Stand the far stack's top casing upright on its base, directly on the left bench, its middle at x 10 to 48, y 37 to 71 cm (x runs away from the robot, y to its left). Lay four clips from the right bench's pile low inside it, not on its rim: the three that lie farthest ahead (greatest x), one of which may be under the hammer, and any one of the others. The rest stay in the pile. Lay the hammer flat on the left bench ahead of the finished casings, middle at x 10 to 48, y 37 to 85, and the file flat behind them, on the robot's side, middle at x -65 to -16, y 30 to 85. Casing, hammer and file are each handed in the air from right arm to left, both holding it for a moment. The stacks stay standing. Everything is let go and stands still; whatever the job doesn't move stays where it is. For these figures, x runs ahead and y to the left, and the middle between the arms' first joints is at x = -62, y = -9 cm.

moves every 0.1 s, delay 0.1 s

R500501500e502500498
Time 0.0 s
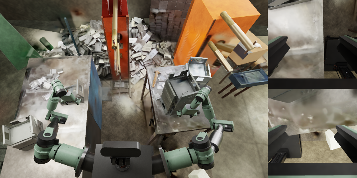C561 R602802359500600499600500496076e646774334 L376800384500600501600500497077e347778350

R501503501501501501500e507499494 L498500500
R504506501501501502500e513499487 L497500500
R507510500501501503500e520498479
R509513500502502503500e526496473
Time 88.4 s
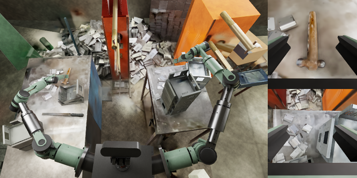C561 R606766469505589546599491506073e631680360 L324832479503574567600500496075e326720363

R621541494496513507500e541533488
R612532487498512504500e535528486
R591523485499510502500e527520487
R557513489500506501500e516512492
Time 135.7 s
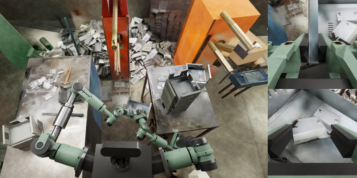C561 R507834382484576563595494531067e578809299 L483824383513589544596500471012e408722379

R500500500500500500505e497500496
hold
hold
hold
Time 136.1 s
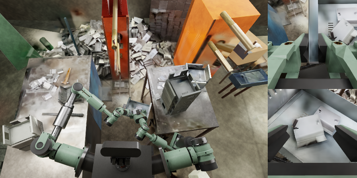C561 R507834382484576563595494531074e578809299 L483824383513589544596500471012e408722379

R508487503502498497500
R515475506504495493500
R517470511504496495500
R517471515504497498500
R510483510503499499500
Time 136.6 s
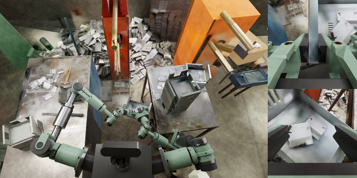C561 R512824385486574565592486536074e579808303 L483824383513589544596500471012e408722379

R503496503e504498508
Re503499505
hold
hold
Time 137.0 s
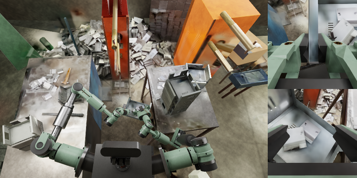C561 R515821387486573567592485536074e581807307 L483824383513589544596500471012e408722379

hold
R501500503e500499502
R502500513501502500500e498498505
R504500527503505500500e495497509
R507499540504508499500e492495513
R510499551505510499500e489493517
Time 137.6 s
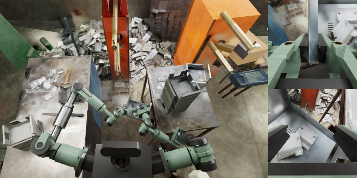C561 R516822394490572569594483531074e580806310 L483824383513589544596500471012e408722379

R513498560506512500500e488492519
R518497567506513500500e486490522
R522496571506513500500e485488524
R526496573506514500500e484486526
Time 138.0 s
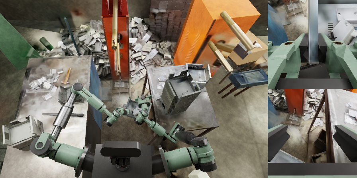C561 R524822420503566575597481513074e575803318 L483824383513589544596500471012e408722379

R530497573506514500500e483484527
R533499571505514501500e483482527
R534501566504513502500e483481527
R534503560503512502500e483479526
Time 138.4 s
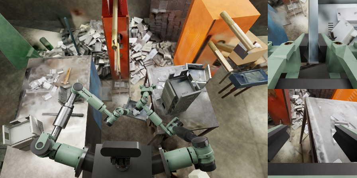C561 R538822450519560578598481491074e568796329 L483824383513589544596500471012e408722379

R532507554501511503500e483478525
R528510547500509504500e483477524
R523513540500508505500e485477522
R518516532499506505500e486478520
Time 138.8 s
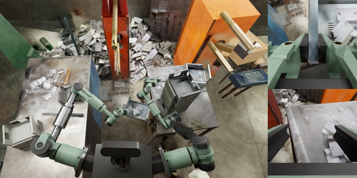C561 R551826471528560575596486475074e562787340 L483824383513589544596500471012e408722379

R512516526499505505500e487478518
R506517520498504506500e488479516
R501516514498502506500e490481514
R498515510498502505500e492484511
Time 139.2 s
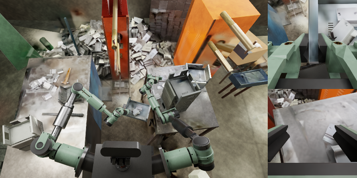C561 R556834481528564572595494469074e557778347 L483824383513589544596500471012e408722379

R496513506498502504500e493485510
R496508505499501504500e495489507
R497505502e497495503
R498502501e499498501
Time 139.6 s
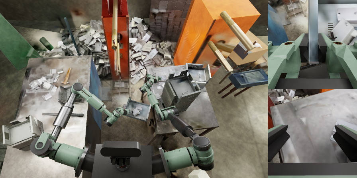C561 R555839483526567570594499467074e554773351 L483824383513589544596500471012e408722379

R499500500
hold
hold
hold
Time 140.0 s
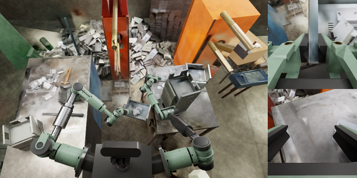C561 R555839484525567570594499467074e554773351 L483824383513589544596500471012e408722379

hold
R500503500
R501507499
R500509499
R500511500
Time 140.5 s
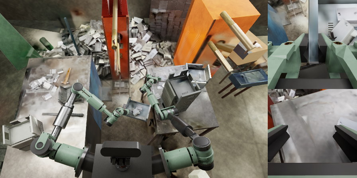C561 R554841483525567570594500466074e554773351 L483824383513589544596500471012e408722379

R503507503499498500500
R507501505499497500500
R509500506499498501500
R509501505499497500500e512502505
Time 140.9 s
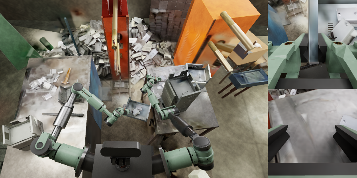C561 R555843485523568570595499470074e555772352 L483824383513589544596500471012e408722379

R508500506499497500500e512502504
R509501506499498501500
R509500506500498501500
R509500505500497500500
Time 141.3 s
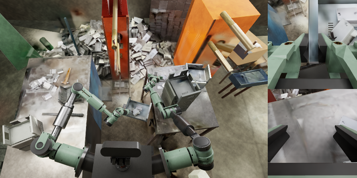C561 R559842487519568570597499475074e559772354 L483824383513589544596500471012e408722379

R508501505499497500500
R508501505499498501500
R506500503
R505501503500499501500e495497501
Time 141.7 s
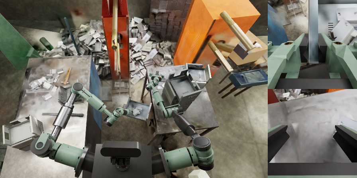C561 R562842490516569571598499479075e562772355 L483824383513589544596500471012e408722379

R506501503499498500500e494496502
R506501502
R503497501
R500493500
